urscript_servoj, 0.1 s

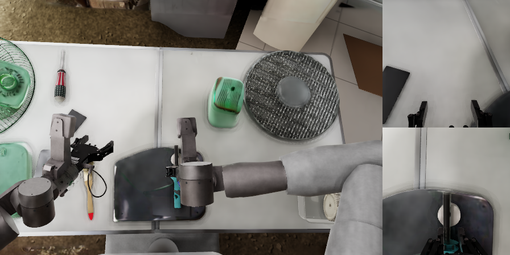R joints 65 33 -109 -119 128 -6 -71, 276 -47 42, 26 11 -96, 4 -99 -11, 23. L joints 17 58 31 -127 -66 22 32, 347 183 67, 65 -29 -70, -24 -96 17, 70. Camera 147 -15 878, 29 -8 -95, -1 -100 8
servoj([1.1283, 0.5791, -1.8981, -2.0763, 2.2402, -0.1046, -1.2413]) # right
rq_move(172) # right
servoj([0.2896, 1.0048, 0.5324, -2.2124, -1.1440, 0.3849, 0.5611]) # left
rq_move(0) # left

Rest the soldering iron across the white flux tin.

servoj([1.1683, 0.6505, -1.8789, -2.1849, 2.2467, -0.1041, -1.2535]) # right
rq_move(170) # right
rq_move(1) # left
